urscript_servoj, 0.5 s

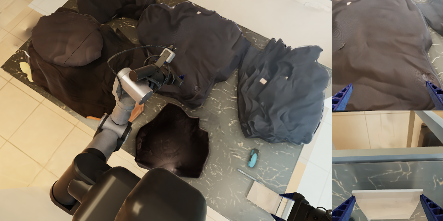R joints -13 -81 4 -74 -102 90 -12, 291 -467 42, 1 31 -95, -100 2 0, 89. L joints -43 22 12 -119 21 99 83, 539 219 213, 80 -13 -58, -15 -99 1, 103. Camera 141 11 981, 26 17 -95, 53 -85 0
servoj([-0.2326, -1.4053, 0.0624, -1.2887, -1.7824, 1.5653, -0.2009]) # right
rq_move(35) # right
servoj([-0.7586, 0.3761, 0.2008, -2.0721, 0.3689, 1.7345, 1.4554]) # left
rq_move(0) # left

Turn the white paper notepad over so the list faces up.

servoj([-0.6881, -1.4364, 0.3178, -1.5835, -1.3884, 1.6531, 0.1723]) # right
rq_move(135) # right
servoj([-0.7512, 0.4241, 0.1701, -2.0717, 0.4036, 1.7172, 1.4081]) # left
